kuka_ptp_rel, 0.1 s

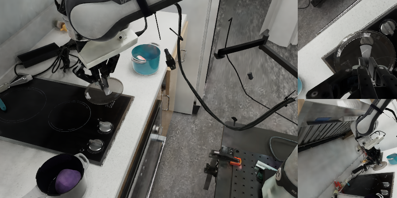R joints -17 8 13 -109 -5 113 35, 571 -52 183, -8 -4 -100, 59 80 -8, 12. Camera 296 437 665, 20 -68 -70, -96 -28 0

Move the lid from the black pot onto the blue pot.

PTP_REL {A1 -1.37, A2 -0.06, A3 -1.16, A4 -0.21, A5 0.43, A6 0.78, A7 -2.92}
GRIP(0.0)
